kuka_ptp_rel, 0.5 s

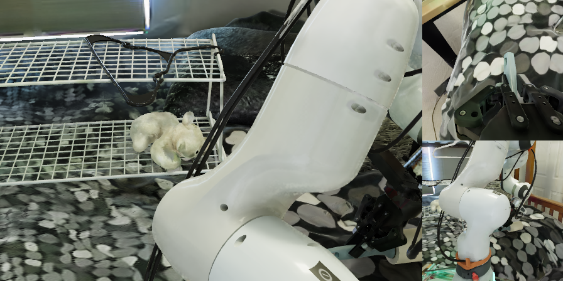R joints -18 31 11 -115 20 113 24, 461 32 376, -45 46 -77, 71 70 0, 21. Camera -400 -218 1081, 73 48 -49, 55 -83 0

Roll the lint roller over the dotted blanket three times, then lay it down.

PTP_REL {A1 0.29, A2 -0.15, A3 -0.29, A4 -0.11, A5 0.17, A6 -0.02, A7 -0.09}
GRIP(0.0)
